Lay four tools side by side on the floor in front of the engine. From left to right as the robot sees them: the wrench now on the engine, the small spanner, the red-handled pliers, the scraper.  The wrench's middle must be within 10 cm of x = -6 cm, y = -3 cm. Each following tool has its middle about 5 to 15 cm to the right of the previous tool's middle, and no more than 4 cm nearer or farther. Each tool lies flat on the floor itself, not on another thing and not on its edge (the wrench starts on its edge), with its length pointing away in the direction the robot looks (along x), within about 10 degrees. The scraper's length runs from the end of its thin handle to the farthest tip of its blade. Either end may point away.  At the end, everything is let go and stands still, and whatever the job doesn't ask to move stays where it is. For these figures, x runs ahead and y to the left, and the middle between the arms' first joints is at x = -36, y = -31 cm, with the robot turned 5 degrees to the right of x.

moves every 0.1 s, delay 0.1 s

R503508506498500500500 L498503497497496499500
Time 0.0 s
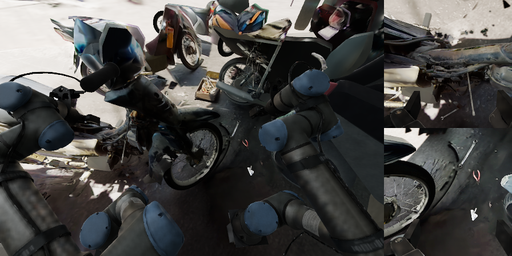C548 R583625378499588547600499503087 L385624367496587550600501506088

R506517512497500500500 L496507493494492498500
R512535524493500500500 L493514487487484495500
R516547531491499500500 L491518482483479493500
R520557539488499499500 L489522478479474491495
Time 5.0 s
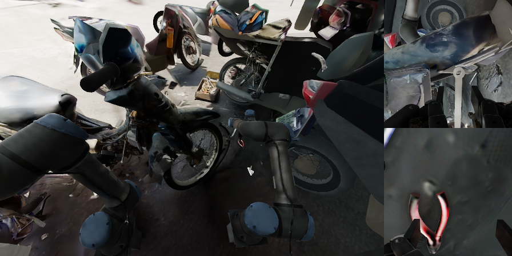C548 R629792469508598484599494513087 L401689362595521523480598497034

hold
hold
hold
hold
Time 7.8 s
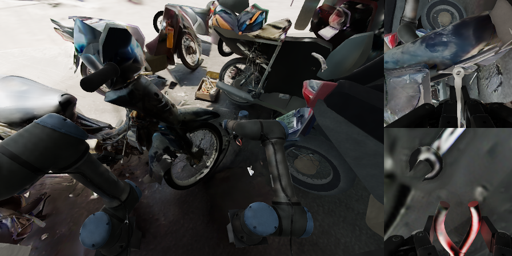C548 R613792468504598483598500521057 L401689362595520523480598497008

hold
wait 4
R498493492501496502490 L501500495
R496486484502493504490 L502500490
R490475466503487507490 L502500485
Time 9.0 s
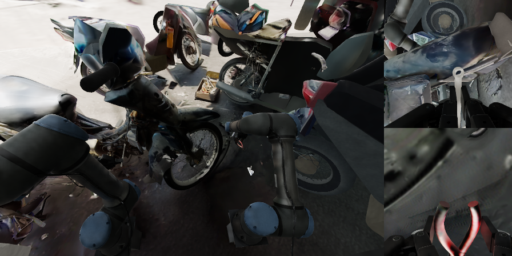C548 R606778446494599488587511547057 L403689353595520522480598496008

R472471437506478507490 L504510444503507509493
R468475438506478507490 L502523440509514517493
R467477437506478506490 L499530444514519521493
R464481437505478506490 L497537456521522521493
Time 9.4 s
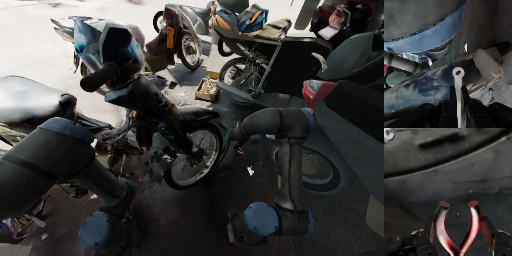C548 R596769423488599492570514570057 L404696333593536511463592510008

R463483437505478506490 L495537465523522519493
R461486438505478506490 L494539477526522514493
R460488438506477505490 L493539481527523513493
R457491439505477505490 L492540488528524509493
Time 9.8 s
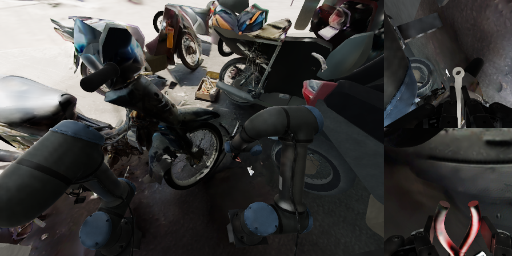C548 R582763400483598494546513588057 L403710322585553500453574548008

R456492440505477505490 L492540491527524507493
R454494440504478505490 L493542494527525504493
R453496441504477504490 L494543495527525504493
R451498442503477504490 L494544497527526503493
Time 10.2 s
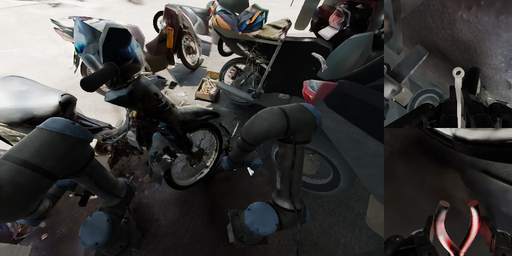C548 R566761377478597494518510598057 L400726320579561494469547582008

R450498444502477503490 L494544498527526502493
R449500445501477503490 L495546499526527502493
R448501446501476502490 L496547499526527502493
R446504447501476501490 L497549499527527503493
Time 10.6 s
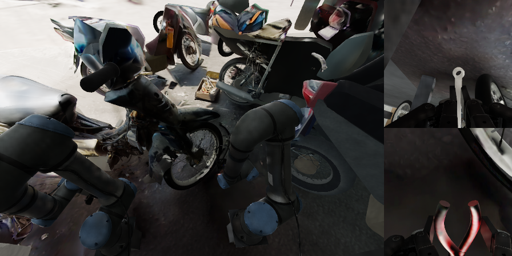C548 R547761357477597490488508599057 L398743319573567490499515599008

R445504448501476500490 L498549498527526502493
R443506451500476499490 L499550499528525502493
R443507453500475499490 L499550500527525502493
R441509456500475498490 L499550502529524501493
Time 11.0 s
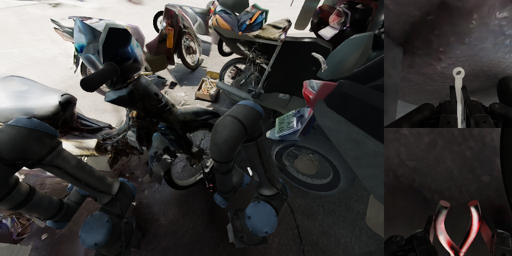C548 R527763338481597484459507591057 L397761319568573492531481593008

R441510457501475497490 L500549502529524501493
R438512461502475496490 L501547505530523499493
R437513464503474496490 L502544507529522498493
R435516469504473496490 L501539513529523496493
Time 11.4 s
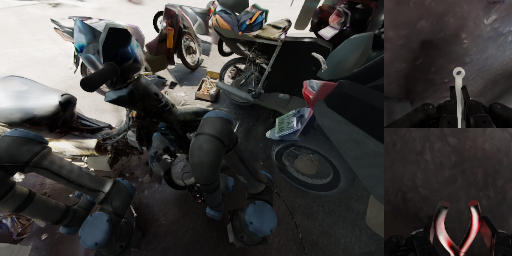C548 R504767323491598481432508573057 L397779321566575500556451567008

R434517472505473496490 L500534516529523495493
R433520479506472496490 L500526521526523494493
R432520484507472496490 L501521523523522494493
R431524493509471497490 L501518522517519495493
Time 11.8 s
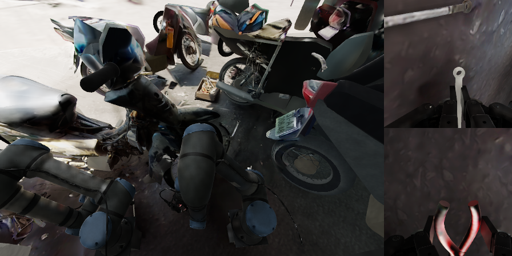C548 R479773314502599487411507545057 L397789328572570505566430529008

R431526498511471497490 L501518519513515496493
R434530508512472499490 L500516512506509497493
R435531513512472500490 L500514506503504499493
R442533520512475502490 L500508501501501500516
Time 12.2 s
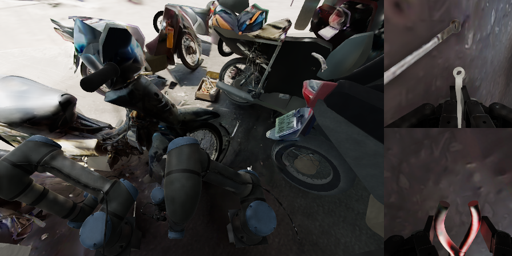C548 R454783315504600503401504512057 L397795333575567502566426511008

R446534522511477502490 L500504501501500500516
R460532520509483503490 L499501501500500500516
R470529517507487502490 L499501500500500500508
R486522510504494502490
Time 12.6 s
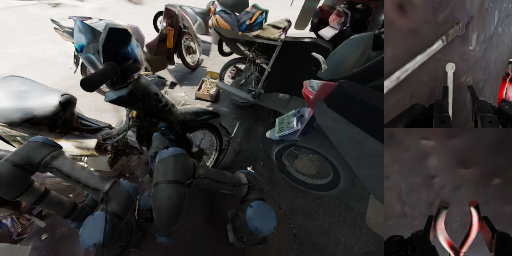C548 R438795322499599516401501488057 L397796333575567503566426511024

R492518506502497501490
R499510502500499500522
R500505502500499500522
R501501501500500500522
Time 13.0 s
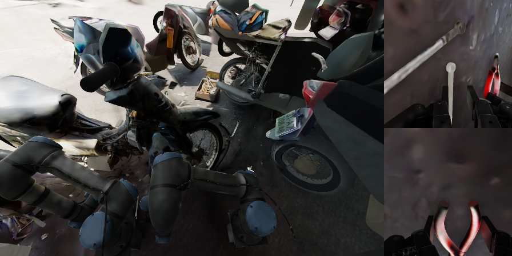C548 R435799323498599517401500485064 L397796333574567503566426511024

R501501501500500500515
R502501501
R502501501
hold
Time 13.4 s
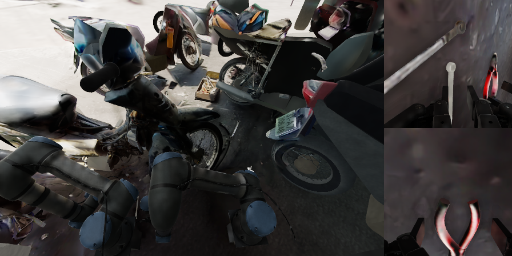C548 R435799323497599517401500485079 L397796333574567503566426511024

hold
R502496500 L500495500
R503491500 L500490500
R514482499 L500489500497493502500
R523477499501501500500 L499492499494488504500
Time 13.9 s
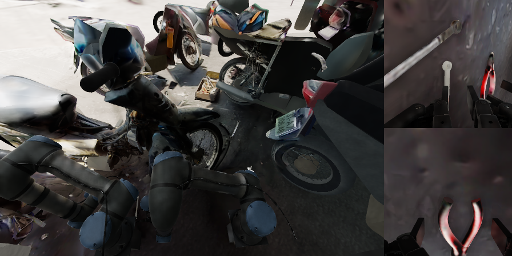C548 R437797323498599517401500485079 L397794333574567503566426512024

R545476499 L499503499488479505510
R557479499501502499500 L499511498485474505510
R570483500500503498495 L500511500481470503516
R570486502500503498495 L501504500480470502507
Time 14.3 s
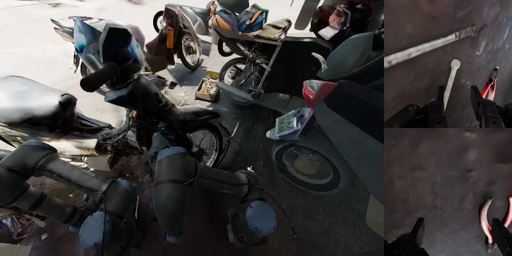C548 R457789324500598518401502488079 L397796332568573513561435545034

R572489505499503498493 L499488504478472499512
R572491507499504497500 L497475506478472498507
R572493511497505496495 L492462510478471498512
R571494514497505496500 L489459511479470498507
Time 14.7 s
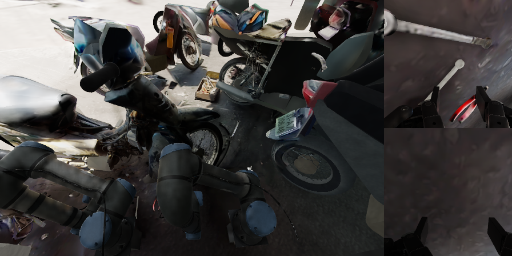C548 R484786327505598517400506492072 L396789334564575516537452579047

R571495518496506495494 L484463511481469499510
R571496520496506495500 L481470510483469500500
R570497525496507495495 L478476509483468500500
R569497527496507495500 L476479509483468500500
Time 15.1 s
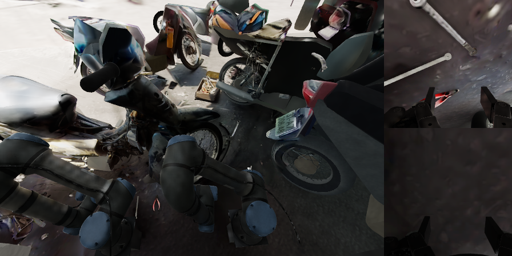C548 R510784335512599511401512499066 L390777337558579522501472596057

R568498529497508496495 L475482508484469499500
R568499530498508497500 L475483507485469498500
R567501532500508498494 L476485505487473497500
R566501534501508498500 L479487504489477496500
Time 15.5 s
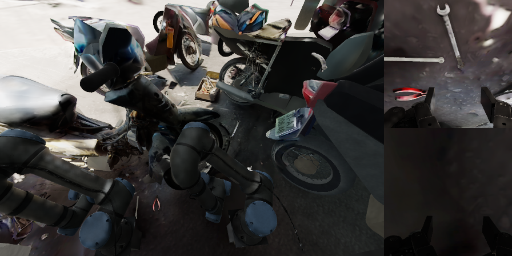C548 R535784346517598507402517509061 L381771339551582527462492592057

R566501535503507498495 L484491503493484497500
R566501535504507499500 L488493502496488497500
R566503535506507499500 L494496501498495499500
R566503535507507500500 L497498501
